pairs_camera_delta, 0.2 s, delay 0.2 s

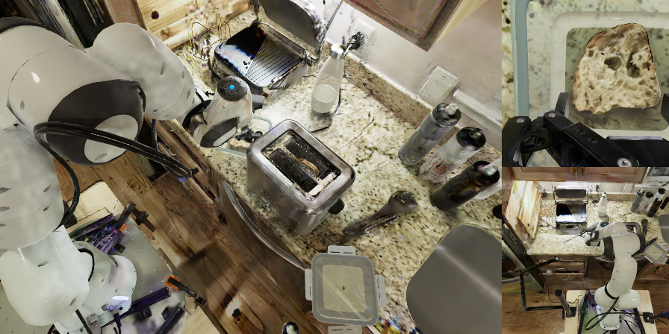R -33 -80 1010, 3 29 96, 97 23 -10, 88. Camera 872, 0 -48 -88

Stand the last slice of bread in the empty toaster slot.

position x=+2 y=+5 z=+10 rotation rx=+0.3 ry=+0.2 rz=-0.1 grip=-1
